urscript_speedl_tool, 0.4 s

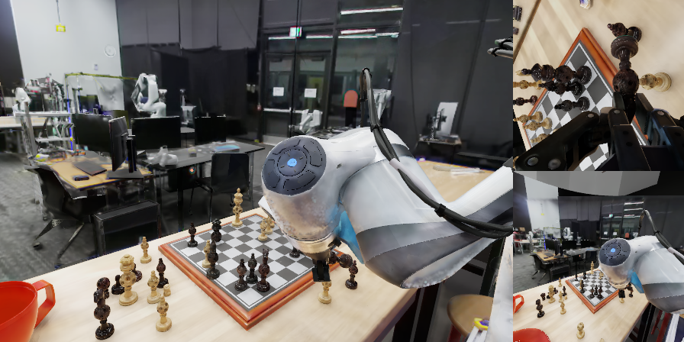R 144 297 504, 32 69 65, 1 69 -73, 14. Camera 419, 1 25 97, 100 -4 0

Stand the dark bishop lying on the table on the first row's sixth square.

speedl(in_tool([-0.012, -0.036, 0.022, -0.03, 0.03, 0.73]), a=5)
rq_move(255)
